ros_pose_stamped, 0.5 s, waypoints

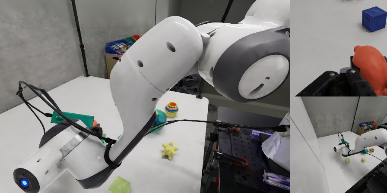R 711 105 134, 27 -89 -36, -96 -25 -10, 30. Camera 318 479 571, 33 -80 -50, -93 -38 0
pose: {position: {x: 0.7106, y: 0.1053, z: 0.1343}, orientation: {x: 0.635, y: -0.528, z: 0.470, w: 0.312}}
gripper: {position: 0.0302}

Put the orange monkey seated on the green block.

pose: {position: {x: 0.7127, y: 0.0946, z: 0.1276}, orientation: {x: 0.623, y: -0.518, z: 0.489, w: 0.324}}
gripper: {position: 0.0001}
